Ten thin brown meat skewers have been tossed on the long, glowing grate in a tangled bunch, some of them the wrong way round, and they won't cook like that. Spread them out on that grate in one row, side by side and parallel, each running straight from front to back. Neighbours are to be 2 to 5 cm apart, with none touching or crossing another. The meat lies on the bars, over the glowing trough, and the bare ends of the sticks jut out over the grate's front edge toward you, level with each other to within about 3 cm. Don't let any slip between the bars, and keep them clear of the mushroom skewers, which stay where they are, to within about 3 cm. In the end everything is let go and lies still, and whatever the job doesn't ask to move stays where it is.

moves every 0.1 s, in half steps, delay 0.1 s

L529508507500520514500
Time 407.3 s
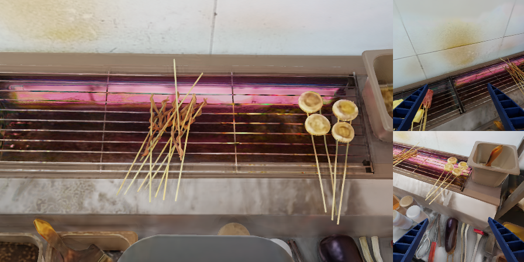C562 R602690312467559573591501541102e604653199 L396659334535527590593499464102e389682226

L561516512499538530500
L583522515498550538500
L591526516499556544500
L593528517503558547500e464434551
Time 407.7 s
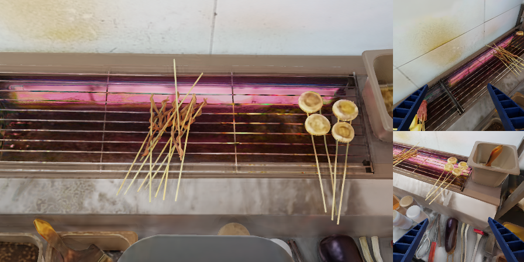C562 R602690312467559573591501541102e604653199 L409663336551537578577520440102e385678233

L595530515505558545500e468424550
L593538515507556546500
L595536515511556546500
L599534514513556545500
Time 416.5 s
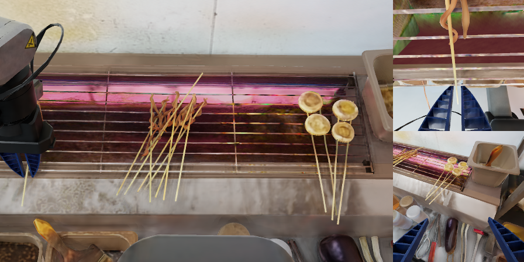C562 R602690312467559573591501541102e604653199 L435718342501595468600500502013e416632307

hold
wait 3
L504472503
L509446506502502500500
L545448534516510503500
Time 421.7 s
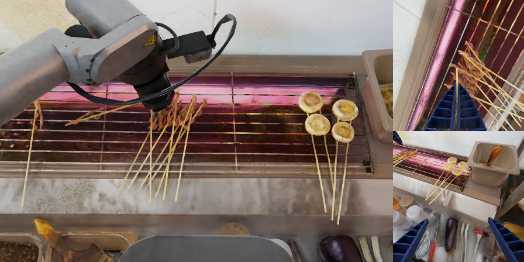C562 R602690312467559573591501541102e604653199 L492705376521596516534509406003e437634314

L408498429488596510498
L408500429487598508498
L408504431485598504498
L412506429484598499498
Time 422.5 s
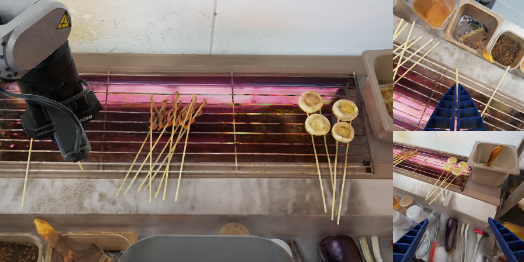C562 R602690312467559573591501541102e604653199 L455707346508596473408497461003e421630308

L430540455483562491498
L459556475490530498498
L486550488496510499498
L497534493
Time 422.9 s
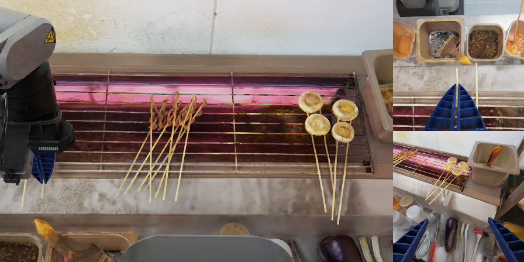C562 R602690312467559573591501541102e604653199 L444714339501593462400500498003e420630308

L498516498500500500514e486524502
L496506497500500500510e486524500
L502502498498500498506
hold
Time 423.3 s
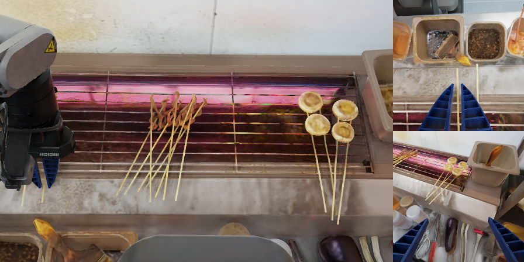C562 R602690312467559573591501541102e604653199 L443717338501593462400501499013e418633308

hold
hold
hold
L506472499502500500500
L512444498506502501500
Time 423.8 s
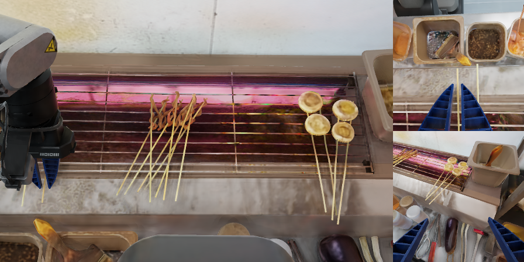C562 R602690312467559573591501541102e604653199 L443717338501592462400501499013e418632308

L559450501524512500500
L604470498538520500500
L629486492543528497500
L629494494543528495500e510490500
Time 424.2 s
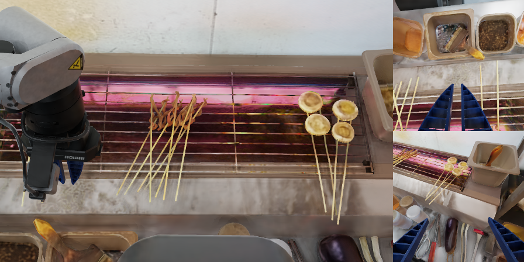C562 R602690312467559573591501541102e604653199 L458710338499598480400500507013e419623305

L629500492544528493500e515508510
L637504489542530488500
L611504487534526491500
L588500492528520492500e532510517
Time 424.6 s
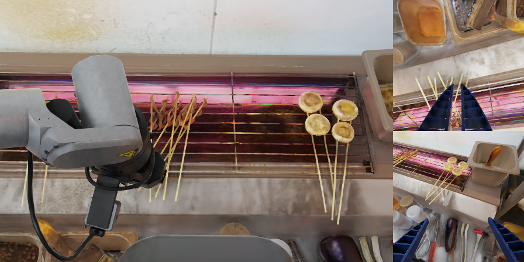C562 R602690312467559573591501541102e604653199 L484710337503599511403500525013e424621306

L545498497515510496500e512518512
L515500494
hold
hold
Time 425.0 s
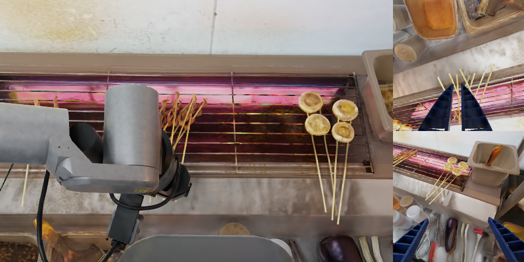C562 R602690312467559573591501541102e604653199 L493710336507598520405500531013e427622308

hold
L500514498
L501530496
L499534494
L499526496e498526510
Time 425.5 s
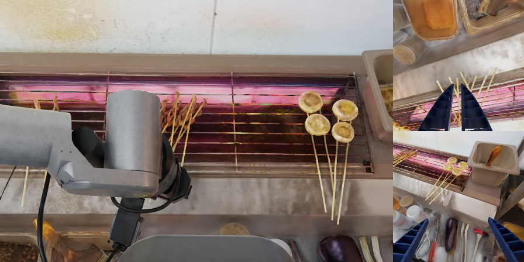C562 R602690312467559573591501541102e604653199 L493713336507598520405500531013e428623308

L500516498e497524508
L503510496
L500504498500500500487
L500502498500500500487
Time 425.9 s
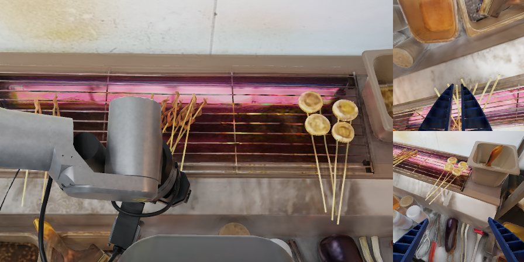C562 R602690312467559573591501541102e604653199 L492716336507598520405500531008e427627310

hold
L500500498
L500486498
L500474500
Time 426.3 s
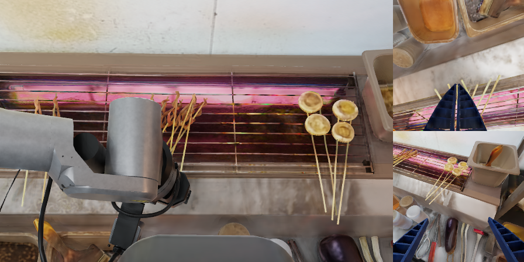C562 R602690312467559573591501541102e604653199 L492716335506598520405500531003e427626309

L502458502
L501450504
L503468505e494496497
L501488504e496506501
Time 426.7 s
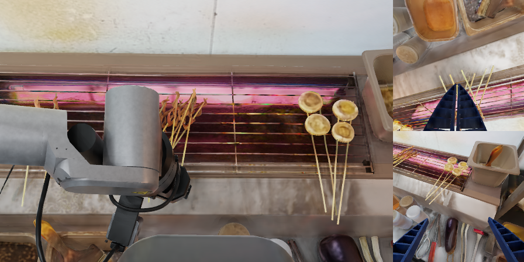C562 R602690312467559573591501541102e604653199 L492709335506598520405500531003e426624308

hold
hold
hold
L462500500500490500498
L426502496500482500498
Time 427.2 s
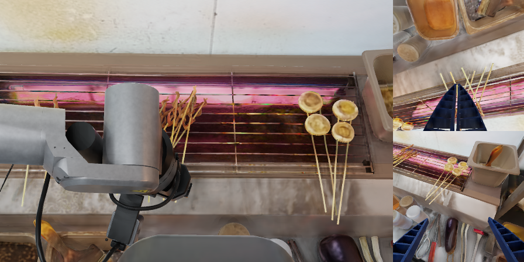C562 R602690312467559573591501541102e604653199 L491708335507598520405500530003e424624307

L390504493500474500498
L374506490498470500498
L370510490498468502498
L374516490498468502498
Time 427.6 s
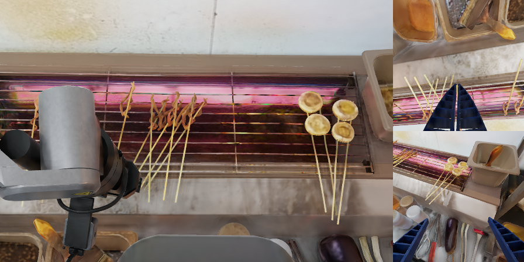C562 R602690312467559573591501541102e604653199 L469709334503598521401500511003e409624299

L416532493500480500498e444524459
L456546495500490500498e470528485
L487540492
L495530495
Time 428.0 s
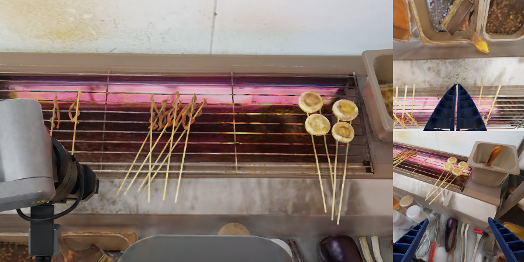C562 R602690312467559573591501541102e604653199 L454715333500598521400500499003e398628292

L500516498498500500514
L501506496498500500510
L500502498500500500506
hold
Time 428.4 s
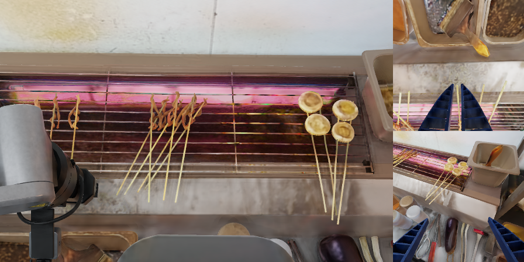C562 R602690312467559573591501541102e604653199 L454718333500598520400500498012e398629292

hold
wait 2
L504476501
L508450501
L550448514502504498500
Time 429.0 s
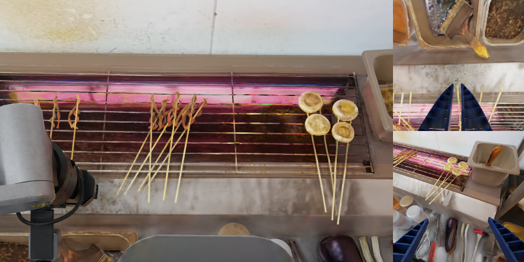C562 R602690312467559573591501541102e604653199 L454715332499598519400500498012e399628293

L590464520502508498500
L612486520502510500500
L614500522502510500500
L614506520502510500500
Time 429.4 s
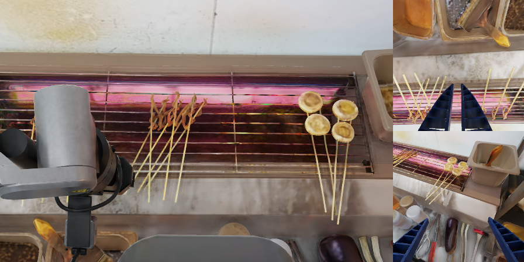C562 R602690312467559573591501541102e604653199 L472710335501598520400500503012e411626301

L614504520502510500500
L595504517502508500500
L575502514502506500500
L537500508
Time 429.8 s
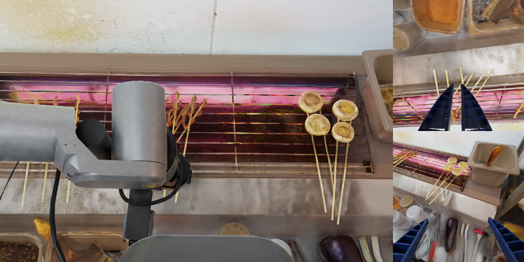C562 R602690312467559573591501541102e604653199 L491712339502598520400500509012e428627310

L512496502
L502496502
L502496502
L502496502
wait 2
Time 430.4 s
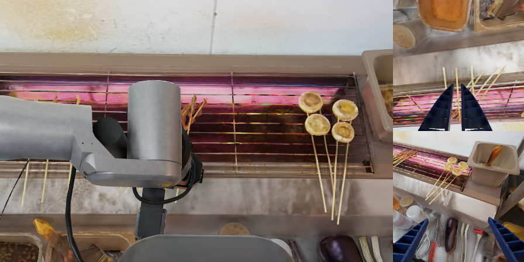C562 R602690312467559573591501541102e604653199 L496712339502598521400500510012e433628311

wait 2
L500518500
L500536498
L499538496
L499528496
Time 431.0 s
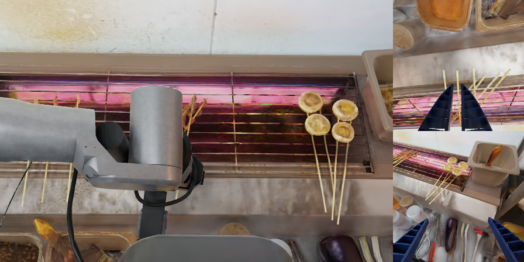C562 R602690312467559573591501541102e604653199 L496715340502598522400500510012e433629312

L498516498498500500487
L498512498498500500488
L500506500e503490496
L498504500e505486497
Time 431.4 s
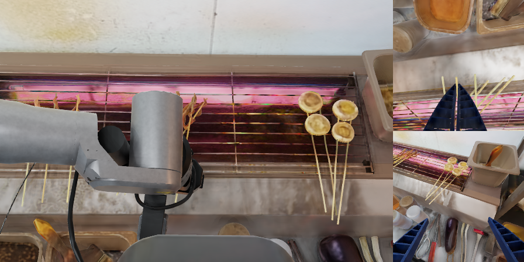C562 R602690312467559573591501541102e604653199 L496718340502598521400500510003e433630312

L496486499
L498470500
L500452502
L502442502
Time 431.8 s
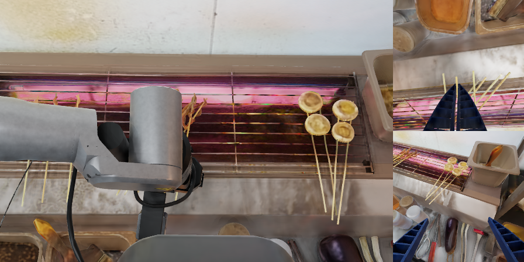C562 R602690312467559573591501541102e604653199 L496714339502598520401500510003e434627311

L501464504
L501488504
hold
hold
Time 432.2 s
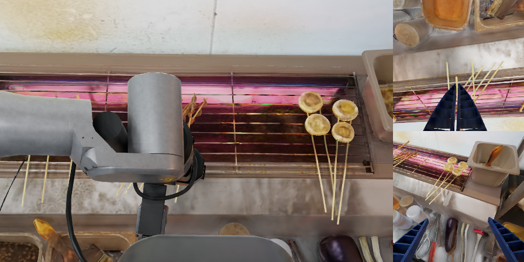C562 R602690312467559573591501541102e604653199 L496708339502598521401500510003e432624310

L464502498500496500498
L430502497500494500498
L396506494498490500498
L382508491496488499498
L380516493498488502498
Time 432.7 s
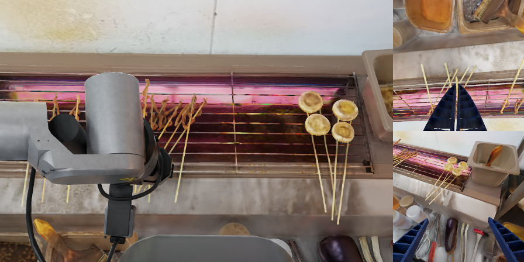C562 R602690312467559573591501541102e604653199 L481708339501598520400500505003e420624305

L388524492498488500498
L433538491498494500498
L470550495
L495542495
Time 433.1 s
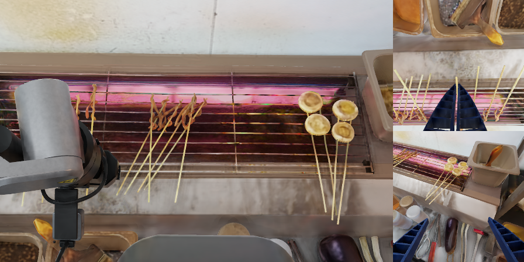C562 R602690312467559573591501541102e604653199 L463714338500598520400500499003e406626298

L497530495
L501514496498500500514
L501508496498498500510
L500504498500500500506
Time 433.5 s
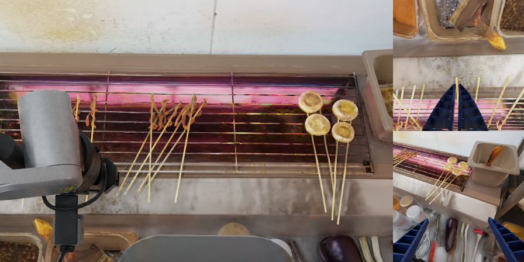C562 R602690312467559573591501541102e604653199 L462718338500598519400500499009e406628299

hold
hold
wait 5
L502476500
L504452499
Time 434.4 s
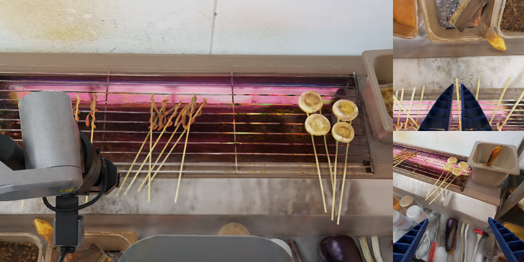C562 R602690312467559573591501541102e604653199 L462718337500598519400500499013e406628299

L542448501
L578460496
L603482490504502499500
L607500491
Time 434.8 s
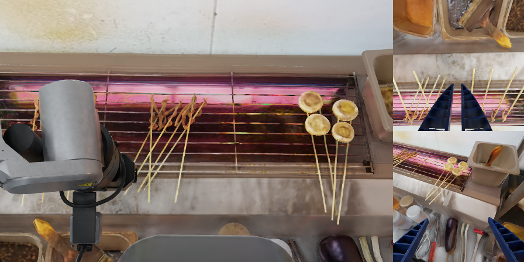C562 R602690312467559573591501541102e604653199 L472711336500598519400500498013e413624302

L588506492
L568502495
L535500499
L512498500
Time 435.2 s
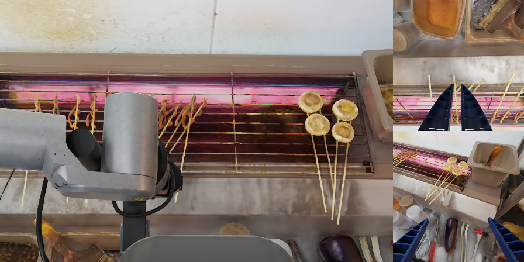C562 R602690312467559573591501541102e604653199 L488712334500598520400501499013e426624308

L502496502
hold
hold
hold
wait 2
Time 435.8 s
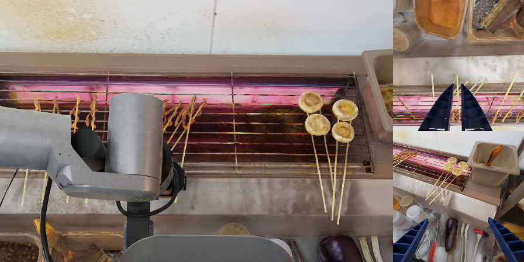C562 R602690312467559573591501541102e604653199 L489712334500598520400501499013e427624309

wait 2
L500518500
L502536502502502500500
L498538498
L497528495
L498516498498500502487
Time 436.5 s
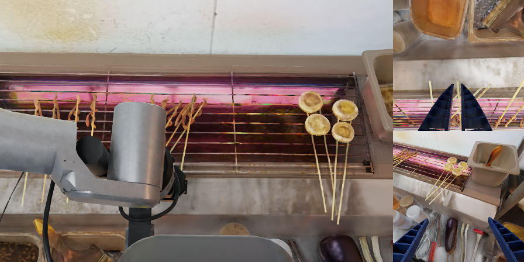C562 R602690312467559573591501541102e604653199 L489716335500598522400501499013e428626310

L498512498498500502487
L498506500
L498504498
L498486498
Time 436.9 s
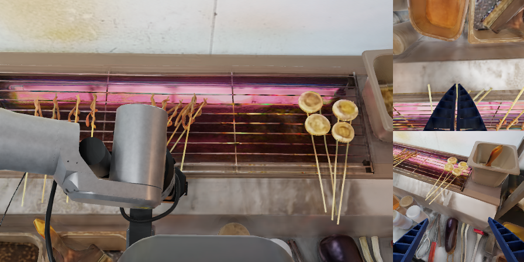C562 R602690312467559573591501541102e604653199 L489718335500598521400500500003e429627310

L498470498
L500454502
L499446504
L501466504
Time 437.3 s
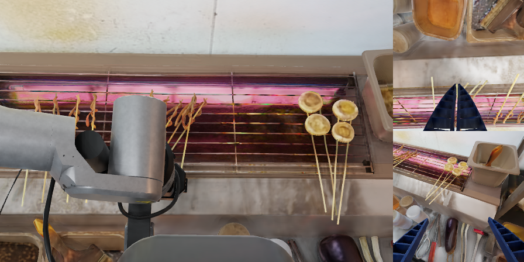C562 R602690312467559573591501541102e604653199 L489711334499598520400499500003e428624309

L502488502
hold
hold
L466502499502498500498
L433504500
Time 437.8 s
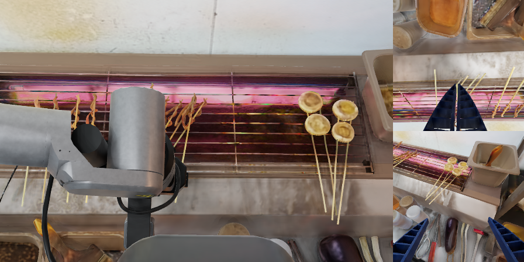C562 R602690312467559573591501541102e604653199 L488708335500598521400500500003e426623307

L411518500
L405530497
L436542494500498500498
L474548496
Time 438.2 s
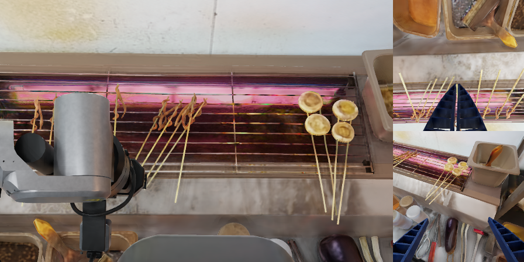C562 R602690312467559573591501541102e604653199 L472712335499597523400500499003e413624302

L495538495
L497528495
L499516496500500500514
L499508496498500500510
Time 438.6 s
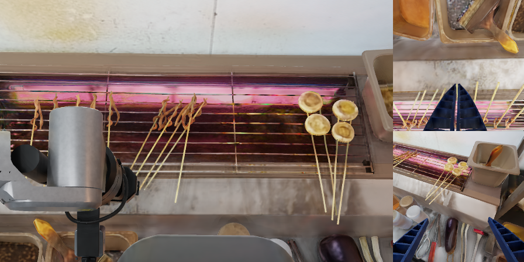C562 R602690312467559573591501541102e604653199 L470718335499597523400500498004e411627302

L500504498498502500506
hold
hold
hold
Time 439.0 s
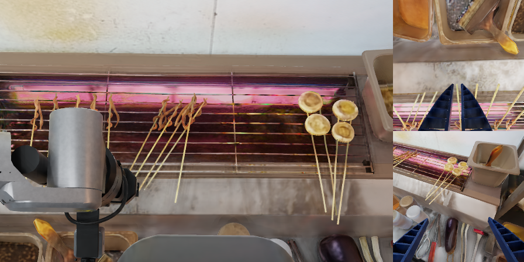C562 R602690312467559573591501541102e604653199 L470718334500598522400500499012e412627302

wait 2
L504474501
L508448501
L553448512502506498500
L593466517502514498500
L615488514500518500500
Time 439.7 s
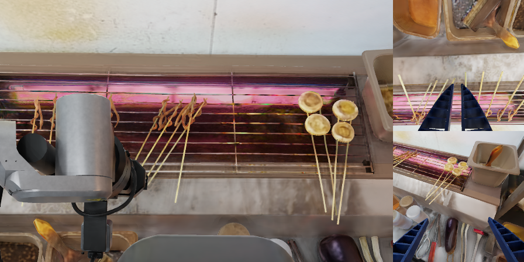C562 R602690312467559573591501541102e604653199 L477711335501598522400500502012e416624304

L617502515500518500500
L598508509500516500500
L578506508500512500500
L541500507
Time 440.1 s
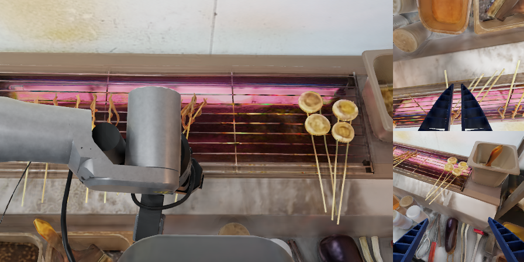C562 R602690312467559573591501541102e604653199 L498712338503598521401500513012e433626311

L514498502
hold
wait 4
L501512496
L501528492
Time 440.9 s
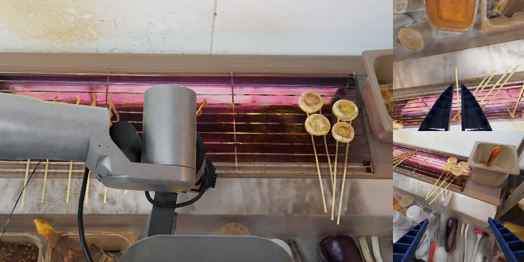C562 R602690312467559573591501541102e604653199 L501712338503598521401500515012e437627312

L499534492
L497528495
L498516498498500500487
L499510496498500500487
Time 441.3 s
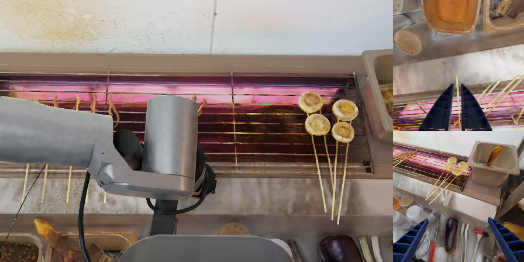C562 R602690312467559573591501541102e604653199 L501717338503598521401500515008e438628312

L498504498
hold
L498488498
L498474498
L500456500
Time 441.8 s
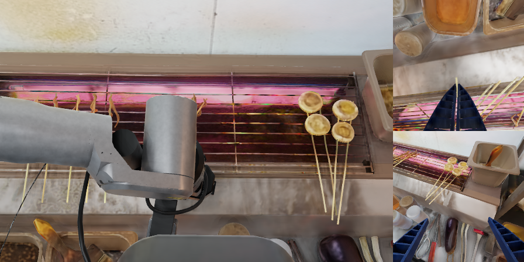C562 R602690312467559573591501541102e604653199 L501716337503598520401500515002e437628312

L502446502
L501464504
L501488504
hold
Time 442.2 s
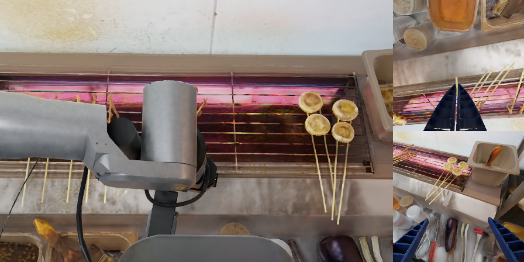C562 R602690312467559573591501541102e604653199 L502709337504598521401501515002e437625311

hold
L536500504498492498498
L572502505497486493498
L603510504496482489498
L616516506496478487498
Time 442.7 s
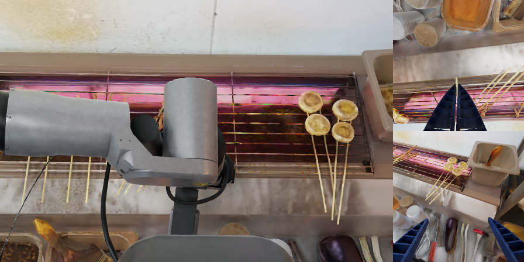C562 R602690312467559573591501541102e604653199 L511710338505598519400504507002e445626312

L581532503497486491498
L538544500499494496498
L508542501
L500530498
